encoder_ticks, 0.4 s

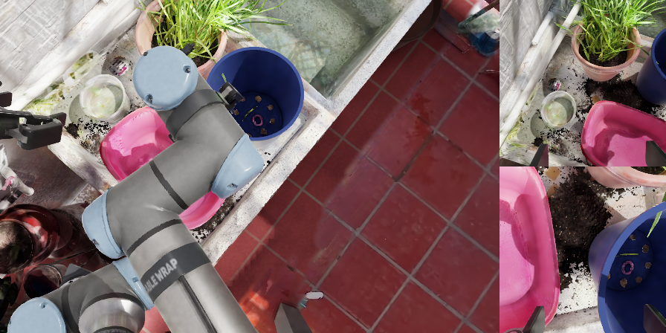R joints -33 -110 -80 -79 83 -5, 483 141 229, 11 -6 -99, 88 -46 13, 88. L joints -44 -52 -111 -86 70 43, 371 364 411, 48 0 -88, -1 -100 0, 88. Camera 319 1 960, 15 6 -99, 36 -93 0
1675,795,1137,1146,2988,1990,88,1548,1456,780,1073,2839,2533,88

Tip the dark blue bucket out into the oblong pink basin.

1664,777,1131,1167,2992,1978,62,1548,1456,780,1073,2839,2533,88
